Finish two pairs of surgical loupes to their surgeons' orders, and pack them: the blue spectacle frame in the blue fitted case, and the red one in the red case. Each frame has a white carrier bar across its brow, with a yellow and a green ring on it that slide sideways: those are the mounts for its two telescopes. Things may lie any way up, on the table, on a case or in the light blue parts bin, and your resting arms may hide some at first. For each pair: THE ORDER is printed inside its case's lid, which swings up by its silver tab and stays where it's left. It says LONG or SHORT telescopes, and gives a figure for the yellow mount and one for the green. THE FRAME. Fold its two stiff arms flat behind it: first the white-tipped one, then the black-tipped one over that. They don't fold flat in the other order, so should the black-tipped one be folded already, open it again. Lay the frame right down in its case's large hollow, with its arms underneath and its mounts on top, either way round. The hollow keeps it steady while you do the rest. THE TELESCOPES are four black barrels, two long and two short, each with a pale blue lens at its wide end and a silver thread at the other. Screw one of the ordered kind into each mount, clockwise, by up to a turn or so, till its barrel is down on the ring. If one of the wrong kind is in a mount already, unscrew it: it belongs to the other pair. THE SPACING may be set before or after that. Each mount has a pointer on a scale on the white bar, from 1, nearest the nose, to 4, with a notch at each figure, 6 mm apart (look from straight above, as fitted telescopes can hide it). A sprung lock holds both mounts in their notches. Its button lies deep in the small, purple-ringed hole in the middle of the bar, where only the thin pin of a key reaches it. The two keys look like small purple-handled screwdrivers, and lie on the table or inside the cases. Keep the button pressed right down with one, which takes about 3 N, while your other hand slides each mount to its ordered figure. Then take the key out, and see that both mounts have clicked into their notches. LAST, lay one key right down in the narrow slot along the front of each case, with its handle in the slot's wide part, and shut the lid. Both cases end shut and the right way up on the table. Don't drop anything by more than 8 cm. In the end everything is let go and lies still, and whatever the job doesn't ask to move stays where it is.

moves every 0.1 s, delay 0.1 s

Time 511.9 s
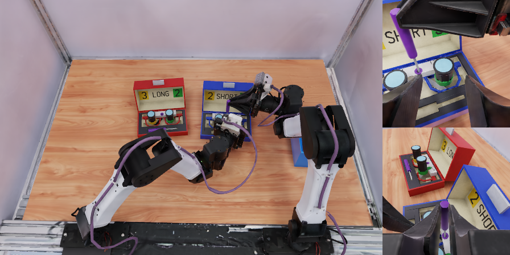C558 R526699405405499531531497595011 L533716394543504590590502456054

R499477495506498500490
R499477495506498501490
R499478495506498501490
R499484495505498500490
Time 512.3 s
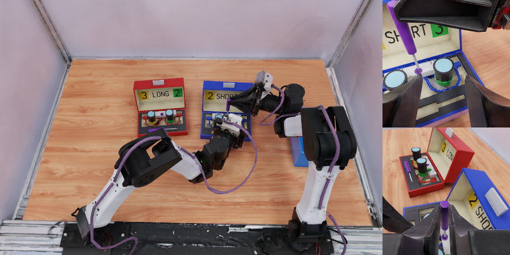C558 R526695405405498531531494595011 L533716394543504590590502456054

R499492496503498500490
R499498497
R499502498
R499502499
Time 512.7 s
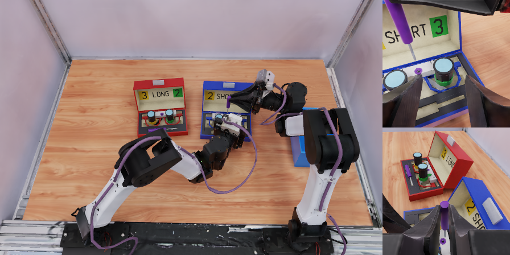C558 R526693404404497529530491595011 L533716394543504590590502456054

R500503500
R500502501
R500502501
R500502501
R500502501
R500502501
R500502501
R500502501
R500502501
R500502501
R500502501
R500502501
R500502501
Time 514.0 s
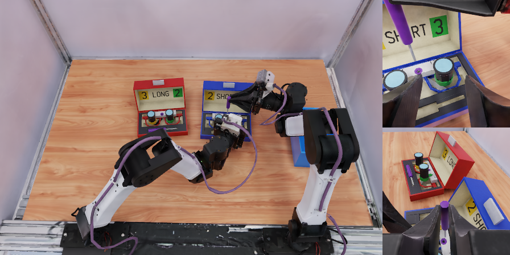C558 R525693404404497529529491595011 L533716394543504590590502456054

hold
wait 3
L494499489497499503500
L489499479495497505500
L484490459493497505500
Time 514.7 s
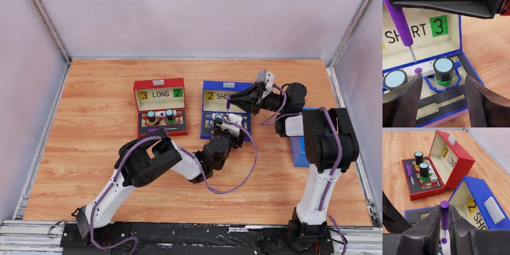C558 R525693404404497529529492595011 L532717393543506590590503457054

L482477441492497504500
L482465430493496501505
L480461429494495500505
L473468431495493502505
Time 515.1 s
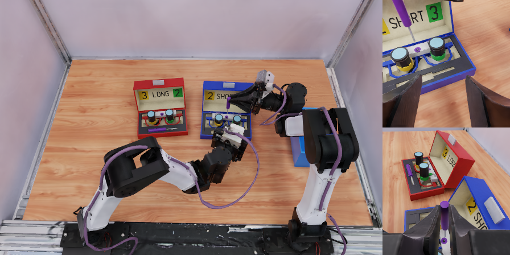C558 R525693404404497529529492595011 L530705371543511589590503456059

L467477434495492505500
L458481445494491507500
L451481456493490508500
L443485476490489509500
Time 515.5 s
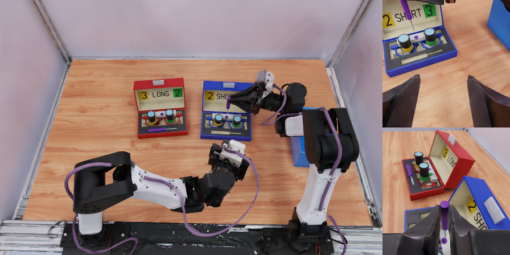C558 R525693404404497529529492595011 L525696354542515590590503457060

L440490489487490511500
R501490499498501500490 L435497503484490512500
R501480498495502500490 L434500510481490513500
R505468489494505499490 L431495517478488511500
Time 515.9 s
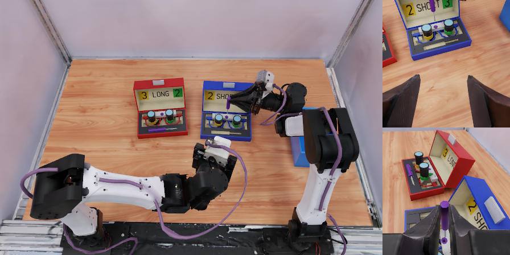C558 R526694404404498529529495595011 L510689353533527590593504465060

R508455480494509498490 L430492518475487510500
R508455471495510496490 L427492518472485508500
R507470466492510494490 L424494517469483508500
R503496470487511490490 L426500523468483507500
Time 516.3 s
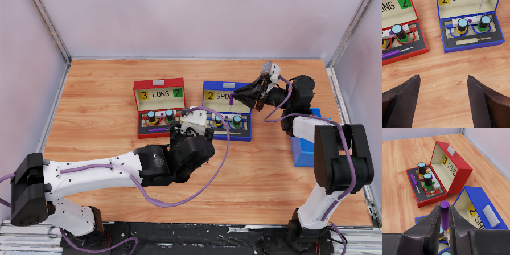C558 R528676396407500538538495592011 L489680366515549586598501483060

R500516475483512487490 L430505527468483506500
R495531478481512482490 L447512539473487503500
R491537479481511477490 L464518548477491501500
R491539481482508471490 L482523557484496500500
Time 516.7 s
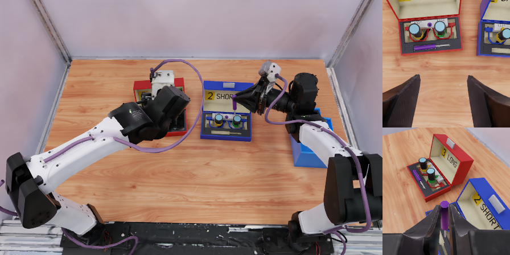C558 R525681391414521546548504588011 L472679383499567574600499502060

R493533483485506466490 L492521563489500499500
R495528483489502459490 L493520563491501499500
R497530480489498454490 L492518564492501499500
R497537480489493449490 L488518560492501500500
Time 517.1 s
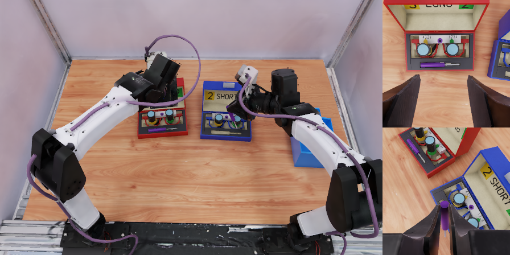C558 R520686388428553544550496587011 L468686405496574567600499507060

R500544481489490446490 L486520556490501501500
R501552486490486445490 L488518544491501501500
R501553491491483446490 L491516534492501501500
R498554502493483453490 L494510518496501501500
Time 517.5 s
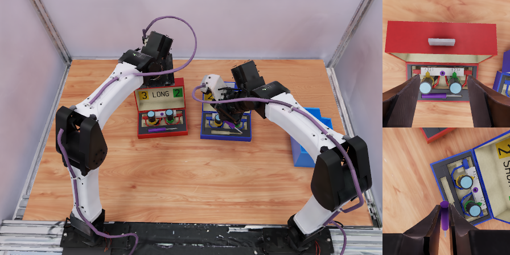C558 R515701387458586528533485593011 L465691422495577563600499509060

R496554510495483460490 L496501510500501501500
R494543515500486472490 L498498502
R491531520504489483490 L499497500
R491518514505492493490 L500497500
